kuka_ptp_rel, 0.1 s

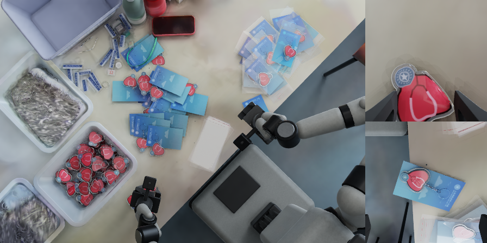R joints -55 72 -75 -140 -7 58 -58, 307 -183 178, 0 -1 -100, 100 0 0, 89. L joints -8 66 -30 -110 17 26 -37, 409 242 21, 25 -44 -86, -87 -50 0, 47. Camera 424 63 1536, 5 -6 -100, -71 -70 0

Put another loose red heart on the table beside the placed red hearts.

R: GRIP(89.9)
L: PTP_REL {A1 -0.03, A2 -0.02, A3 0.04, A4 0.05, A5 0.05, A6 0.04, A7 -0.07}
L: GRIP(38.6)
